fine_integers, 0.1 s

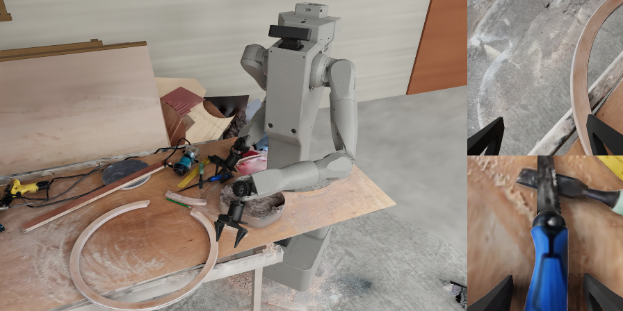R 276 -271 14, 49 -38 -78, -62 -78 -1, 61. L 779 43 161, 65 1 -76, 2 -100 0, 73. Base. Head 8 58. Camera 1754 575 1320, -73 -38 -56, -46 89 0
27601,-27076,1424,26239,-9241,9164,6122,77908,4296,16051,-29381,-201,-10841,7322,0,0,0,1378,10097

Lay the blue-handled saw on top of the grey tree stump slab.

27543,-27173,1213,26243,-9230,9089,5947,77900,4302,16033,-29369,-194,-10842,7416,5,-3,1,1377,10072
